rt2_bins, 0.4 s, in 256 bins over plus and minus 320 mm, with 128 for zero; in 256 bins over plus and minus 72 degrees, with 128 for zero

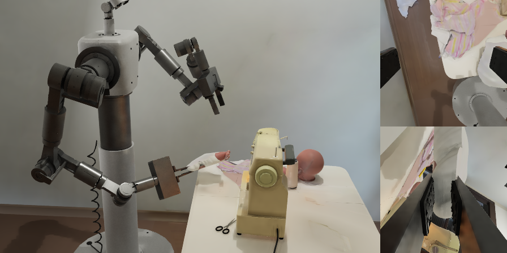R 335 -62 69, 73 69 -1, -35 39 85, 13. L 452 158 290, 35 3 -93, -20 -97 -10, 94. Camera 515 -1776 900, -10 93 -34, 99 10 0

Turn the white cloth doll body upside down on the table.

0 131 127 135 107 108 129 255 128 128 128 128 128 128 0
